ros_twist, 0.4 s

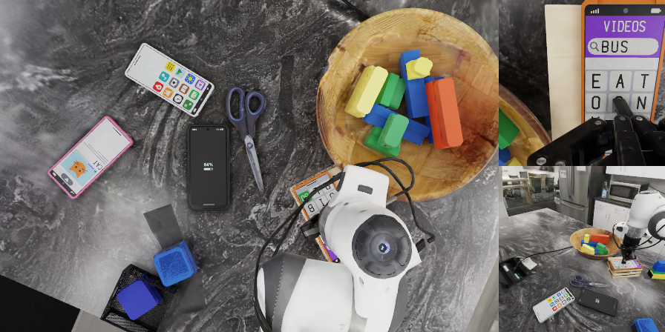R 446 37 85, 1 0 -100, -67 74 0, 0. Camera 499 204 972, -1 -1 -100, 25 -97 0

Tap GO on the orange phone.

twist: {linear: {x: 0.020, y: 0.050, z: 0.004}, angular: {x: 0.00, y: 0.00, z: 0.00}}
gripper: {position: 0.000}
